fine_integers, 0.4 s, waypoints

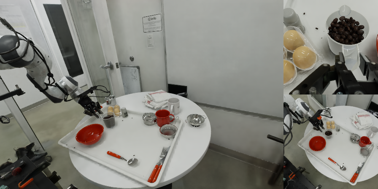R 597 208 83, 10 -69 -71, -98 -17 2, 26. Camera 136 -516 578, 72 54 -43, 54 -83 -14
59726,20823,8255,19334,-16082,7703,2583

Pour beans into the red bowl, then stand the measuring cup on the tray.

60080,20739,8658,19359,-16127,8068,25
